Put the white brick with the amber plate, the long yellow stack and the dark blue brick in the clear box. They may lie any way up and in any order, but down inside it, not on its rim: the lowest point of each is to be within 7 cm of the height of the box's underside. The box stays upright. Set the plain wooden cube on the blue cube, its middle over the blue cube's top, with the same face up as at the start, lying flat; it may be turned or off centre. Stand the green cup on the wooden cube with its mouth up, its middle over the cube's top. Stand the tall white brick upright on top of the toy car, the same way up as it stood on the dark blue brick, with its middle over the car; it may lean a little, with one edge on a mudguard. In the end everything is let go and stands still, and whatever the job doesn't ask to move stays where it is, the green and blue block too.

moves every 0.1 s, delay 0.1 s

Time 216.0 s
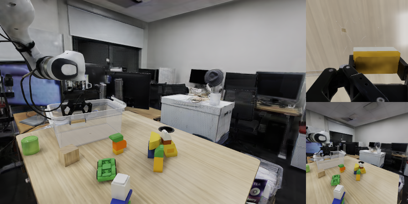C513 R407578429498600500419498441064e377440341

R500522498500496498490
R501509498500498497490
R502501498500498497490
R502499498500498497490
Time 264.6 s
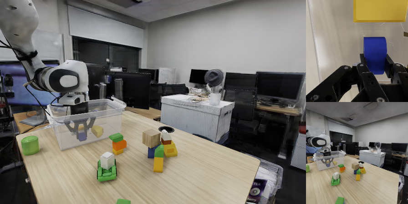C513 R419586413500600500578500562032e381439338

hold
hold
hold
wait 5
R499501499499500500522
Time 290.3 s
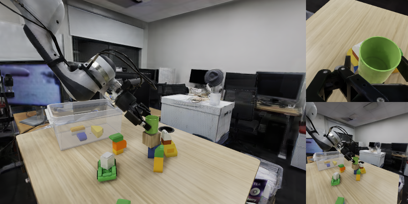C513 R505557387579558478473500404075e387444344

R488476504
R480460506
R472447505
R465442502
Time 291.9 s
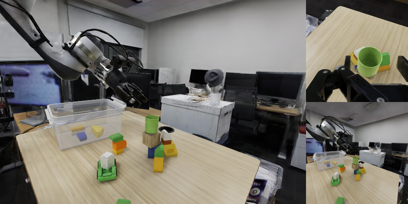C513 R494536390579557477472500404075e379436328

hold
hold
hold
hold
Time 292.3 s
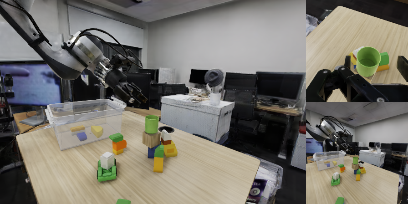C513 R494535390579558477472500404075e379436328

hold
hold
hold
hold
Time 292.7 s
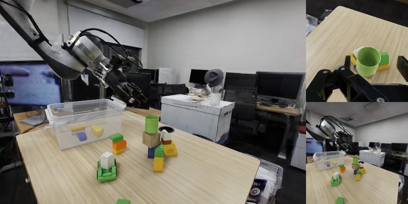C513 R494535390579558477472500404075e379436328

hold
hold
hold
hold
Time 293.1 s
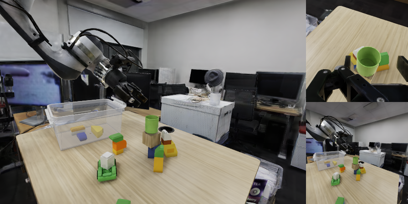C513 R494535390579558477472500404075e379436328

hold
hold
hold
hold
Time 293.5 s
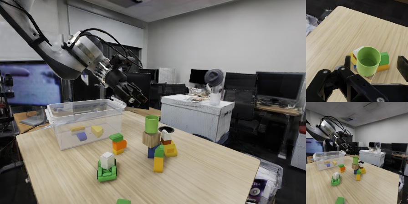C513 R494535390579558477472500404075e379436328

done
